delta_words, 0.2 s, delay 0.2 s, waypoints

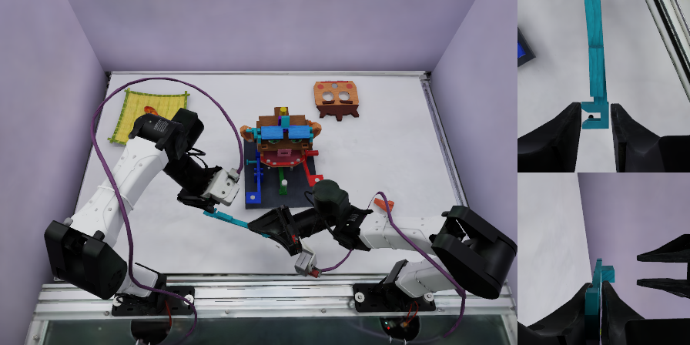R -1 791 292, -93 15 -33, -19 -98 7, 6. L -94 752 334, 58 76 -28, -43 0 -90, 22. Camera 954, 1 87 49, 100 -1 0

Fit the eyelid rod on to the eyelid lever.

R right 0 tipaway 0 close 6 L right 1 up 1 tipaway 0 close 1
